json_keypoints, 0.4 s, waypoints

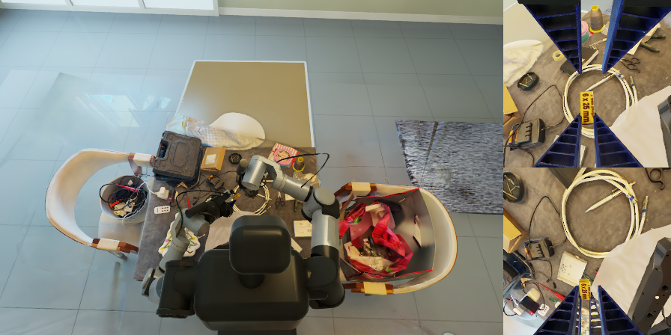R 424 30 210, 19 14 -97, -76 -60 -24, 25. L 405 79 172, 59 -58 -57, -78 -60 -19, 16. Camera -90 -9 1401, 47 0 -88, -2 -100 -1
{"right": {"points": [401.3, 13.0, 326.9, 441.8, 43.9, 215.9, 407.1, 16.6, 205.0]}, "left": {"points": [334.9, 147.6, 240.5, 391.4, 67.7, 168.7, 419.4, 89.4, 175.6]}}

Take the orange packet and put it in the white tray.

{"right": {"points": [401.5, 13.1, 327.0, 441.9, 43.9, 215.9, 407.2, 16.5, 205.0]}, "left": {"points": [359.3, 148.4, 200.5, 418.2, 93.9, 110.7, 429.5, 110.4, 110.4]}}
